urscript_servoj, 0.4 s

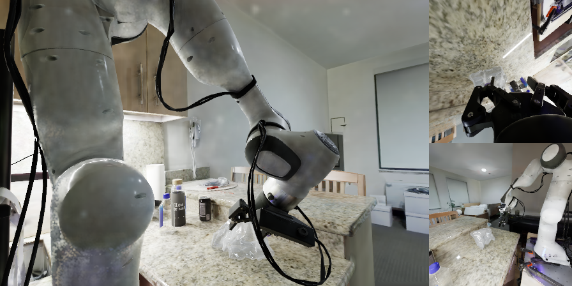R joints -10 -9 -10 -153 50 121 -100, 382 16 138, 10 68 -72, -73 54 41, 88. Camera -103 -344 381, 72 69 3, 69 -72 -3
servoj([-0.1702, -0.1605, -0.1828, -2.6675, 0.8736, 2.1139, -1.7412])
rq_move(0)

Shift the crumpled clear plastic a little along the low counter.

servoj([-0.1587, -0.1476, -0.1912, -2.6540, 0.8692, 2.1163, -1.7337])
